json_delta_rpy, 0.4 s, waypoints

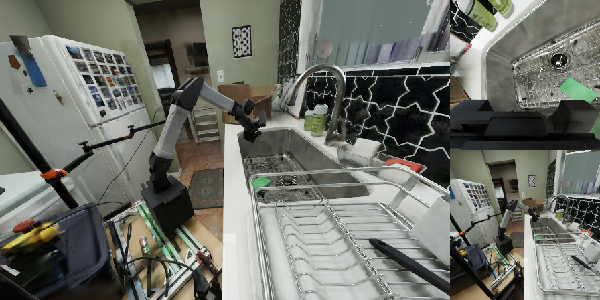R 554 -55 282, 63 -18 -75, -73 -45 -51, 49. Camera -124 -553 627, 60 67 -44, 70 -70 -12

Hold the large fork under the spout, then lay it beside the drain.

{"arm": {"position": {"x": 63.4, "y": -24.0, "z": -161.9}, "rotation": {"roll": 12.8, "pitch": 4.5, "yaw": -21.3}, "grip": 0.56}}
